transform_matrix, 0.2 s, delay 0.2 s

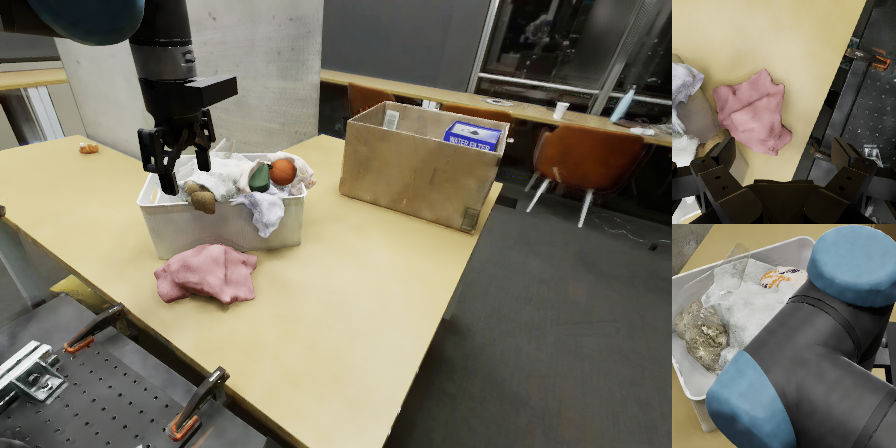R 395 32 304, 1 0 -100, -95 -32 -1, 85. Camera 94 -417 549, 73 41 -54, 53 -85 7
matrix: 0.324 -0.946 0.010 0.395 -0.946 -0.324 -0.002 0.032 0.005 -0.009 -1.000 0.304; gripper: 0.085

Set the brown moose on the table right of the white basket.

matrix: -0.100 -0.995 -0.001 0.450 -0.995 0.100 0.000 0.075 0.001 0.001 -1.000 0.275
